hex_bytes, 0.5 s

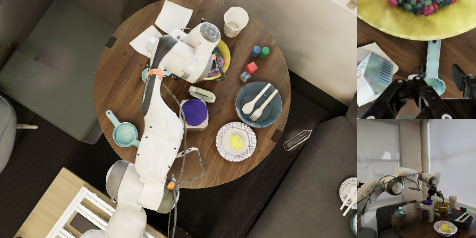R -26 1415 395, -35 93 -7, 18 -1 -98, 46. Camera 1481, 0 99 14, 100 0 0

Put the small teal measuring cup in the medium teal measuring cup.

7F87FB97B8008008007A4
